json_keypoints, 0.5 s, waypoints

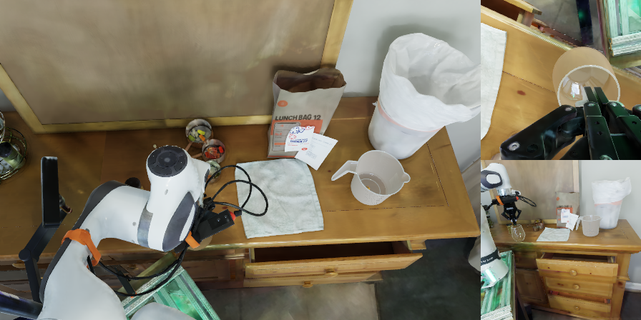R 158 249 909, 0 -1 -100, -98 19 -1, 5. Camera 55 -67 1871, 28 35 -89, 79 -62 0
{"arm": {"points": [157.4, 249.9, 1028.7, 170.1, 246.3, 908.8, 145.9, 251.0, 908.7]}}

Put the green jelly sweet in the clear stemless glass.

{"arm": {"points": [159.3, 250.7, 1004.7, 169.5, 247.9, 884.7, 149.9, 251.8, 884.6]}}
